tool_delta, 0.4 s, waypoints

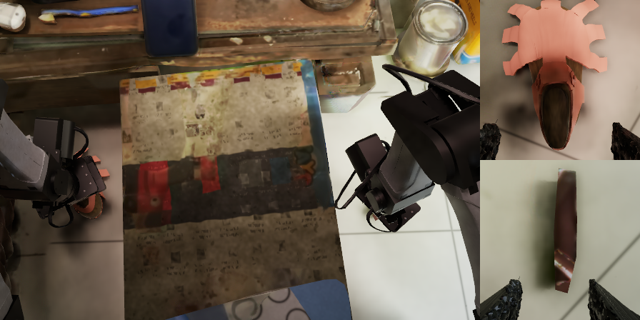R 252 1073 266, 20 96 18, 65 1 -76, 48. L -333 1023 283, -11 97 22, 89 0 45, 77. Camera 860, -2 95 31, 100 2 0

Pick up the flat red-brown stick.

R494504532499500499499 L494502534501481501499
